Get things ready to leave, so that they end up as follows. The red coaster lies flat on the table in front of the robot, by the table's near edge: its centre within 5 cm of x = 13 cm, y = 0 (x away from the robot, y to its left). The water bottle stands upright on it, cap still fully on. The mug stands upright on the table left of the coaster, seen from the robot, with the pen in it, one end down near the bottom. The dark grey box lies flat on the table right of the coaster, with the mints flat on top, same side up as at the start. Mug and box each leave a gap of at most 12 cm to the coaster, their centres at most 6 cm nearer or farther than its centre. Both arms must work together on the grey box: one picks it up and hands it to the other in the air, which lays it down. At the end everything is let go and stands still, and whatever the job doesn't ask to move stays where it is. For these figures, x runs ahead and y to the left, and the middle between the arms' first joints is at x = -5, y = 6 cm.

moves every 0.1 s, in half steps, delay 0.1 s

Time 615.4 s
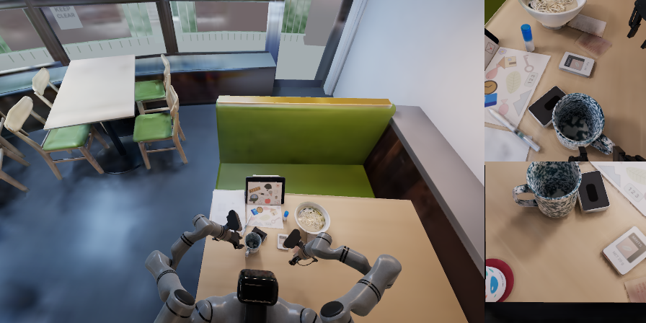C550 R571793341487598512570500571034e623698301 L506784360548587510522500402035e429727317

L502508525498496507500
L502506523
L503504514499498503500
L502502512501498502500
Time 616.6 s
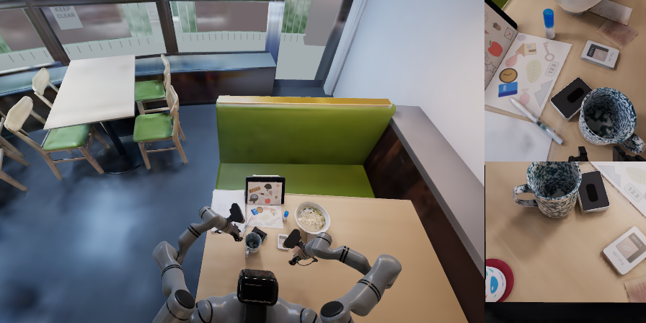C550 R571793341487598512570500571034e623698301 L504787370540591512527501404035e435723323

L504500499
L504500499
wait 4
L515506507
L528512513
L548522521
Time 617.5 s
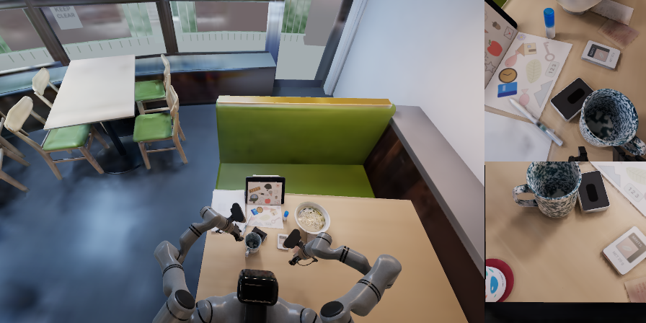C550 R571793341487598512570500571034e623698301 L506788371540591512527500404035e437723324

L557532524
L548524517
L537528510
L529540511
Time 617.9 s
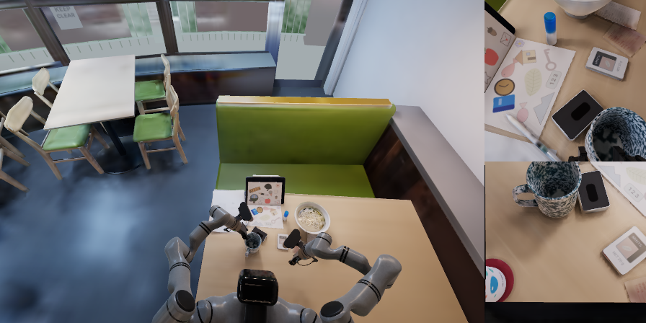C550 R571793341487598512570500571034e623698301 L515794375540591512527501404035e446723327

L520530503
L518522502
L517526505
L511518500500500500464
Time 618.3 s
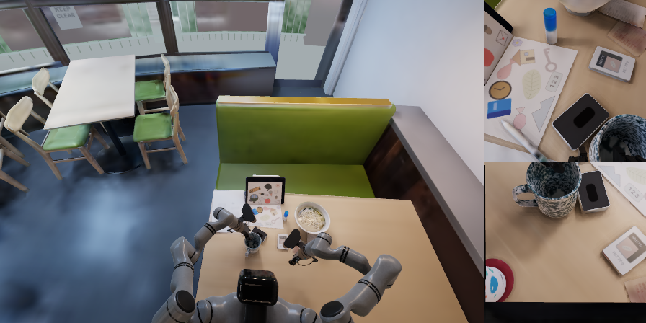C550 R571793341487598512570500571034e623698301 L519800376540591512527501404035e450724327

L506504500502500499464
L501500502502500499478
L498502501500500500494
L498502501500500500494
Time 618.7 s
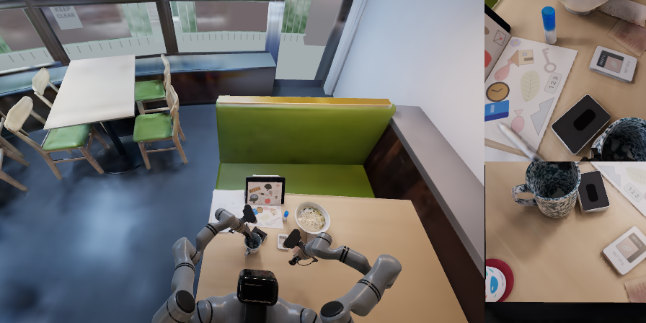C550 R571793341487598512570500571034e623698301 L520801376540591512527501404006e451725326

L497502499500500500494
L497486499
L497470499
L499460503
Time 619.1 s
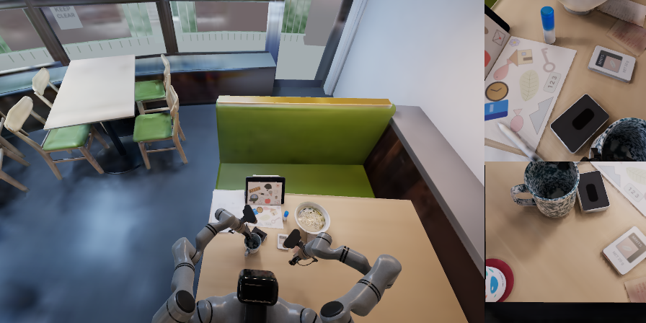C550 R571793341487598512570500571034e623698301 L520800375540591512526501404006e451725327

L505456507
L504470505
L504486505
L503494503
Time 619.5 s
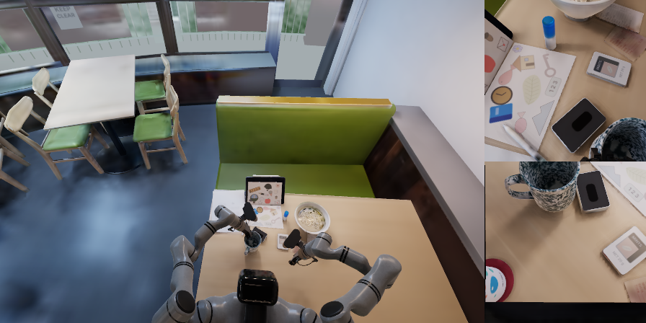C550 R571793341487598512570500571034e623698301 L519795376540591512526501404006e450723328

L503494503
L503494503
L503494503
L503494503
L503496501
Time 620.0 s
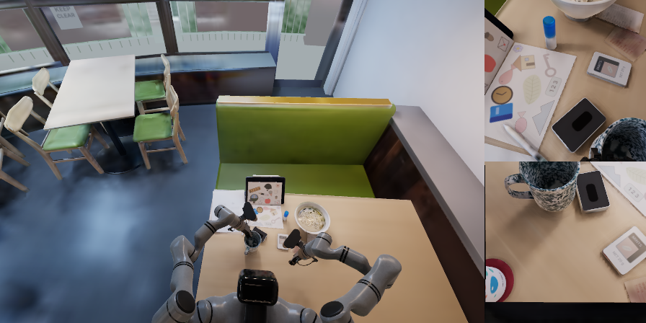C550 R571793341487598512570500571034e623698301 L519795376540591512527501404006e450723328

hold
hold
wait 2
L488500485
L478502467
